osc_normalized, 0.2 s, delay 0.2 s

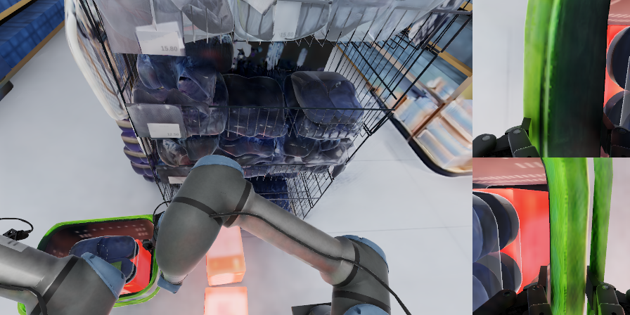R 356 244 371, -3 35 -94, 8 -93 -35, 36. L 316 696 386, 2 -19 -98, 9 -98 19, 58. Camera 41 -17 1399, 62 -11 -77, -9 -99 7

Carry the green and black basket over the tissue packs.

[-0.001, -0.001, 0.000, -0.002, 0.000, 0.000, 0.67, 0.000, 0.000, 0.000, 0.000, 0.000, 0.000, -0.17]
